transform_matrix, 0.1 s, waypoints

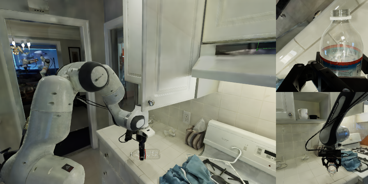R 519 87 66, -3 -5 -100, 73 68 -6, 61. Camera -34 -443 698, 68 69 -26, 71 -70 0
matrix: -0.687 0.726 -0.035 0.519 0.727 0.685 -0.052 0.087 -0.014 -0.061 -0.998 0.066; gripper: 0.061

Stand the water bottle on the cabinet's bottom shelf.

matrix: -0.680 0.732 -0.038 0.513 0.733 0.678 -0.051 0.085 -0.012 -0.063 -0.998 0.072; gripper: 0.021
